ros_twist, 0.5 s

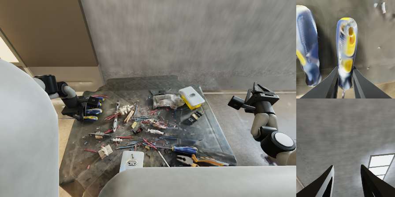R 498 -367 170, 98 -17 10, -10 0 99, 38. L 470 365 19, -9 -11 -99, -100 2 9, 19. Base. Camera 63 61 567, 69 0 -72, -1 -100 -1

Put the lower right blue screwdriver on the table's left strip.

right_twist: {linear: {x: 0.000, y: 0.000, z: 0.000}, angular: {x: 0.00, y: 0.00, z: 0.00}}
right_gripper: {position: 0.038}
left_twist: {linear: {x: 0.006, y: -0.003, z: 0.003}, angular: {x: -0.01, y: -0.01, z: 0.00}}
left_gripper: {position: 0.000}
cmd_vel: {linear: {x: 0.000, y: 0.000}, angular: {z: 0.000}}
